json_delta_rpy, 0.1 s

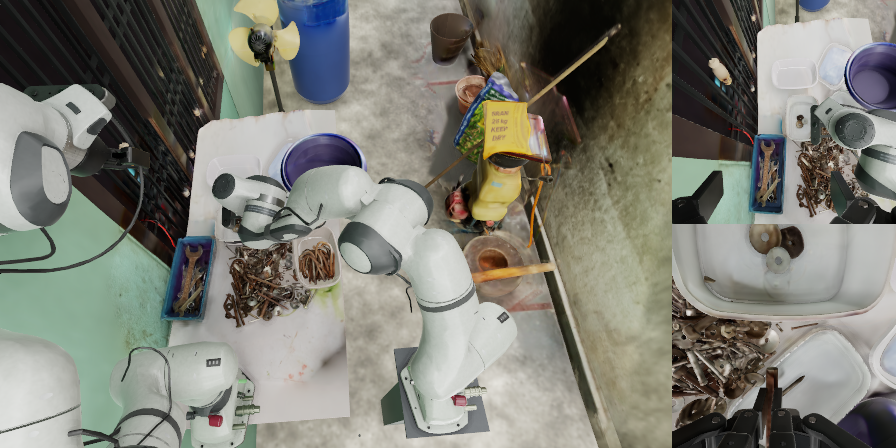R 512 154 100, 28 -16 -95, 96 -4 29, 8. L 344 350 616, 45 -1 -89, -4 -100 -1, 88. Camera -141 -42 1197, 49 -2 -87, -7 -100 -2

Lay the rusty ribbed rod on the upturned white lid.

{"right": {"position": {"x": 18.6, "y": -4.7, "z": -10.3}, "rotation": {"roll": -0.4, "pitch": -0.4, "yaw": -0.1}, "grip": 0.01}}
